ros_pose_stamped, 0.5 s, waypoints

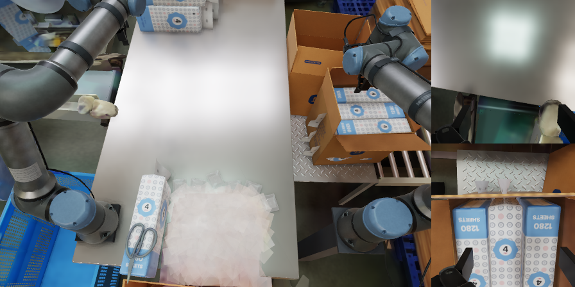R 524 -479 509, 0 0 -100, 100 5 0, 88. L 659 402 595, 0 0 -100, -99 -15 0, 88. Camera -201 27 1415, 44 2 -90, 3 -100 -1
right_pose: {position: {x: 0.5236, y: -0.4792, z: 0.5093}, orientation: {x: -0.689, y: -0.724, z: 0.000, w: 0.000}}
right_gripper: {position: 0.0876}
left_pose: {position: {x: 0.6595, y: 0.4016, z: 0.5951}, orientation: {x: -0.760, y: 0.650, z: -0.001, w: 0.001}}
left_gripper: {position: 0.0876}

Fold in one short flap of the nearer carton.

right_pose: {position: {x: 0.5120, y: -0.4067, z: 0.4693}, orientation: {x: -0.689, y: -0.725, z: 0.000, w: 0.005}}
right_gripper: {position: 0.0873}
left_pose: {position: {x: 0.6594, y: 0.4018, z: 0.5949}, orientation: {x: -0.760, y: 0.649, z: 0.000, w: 0.000}}
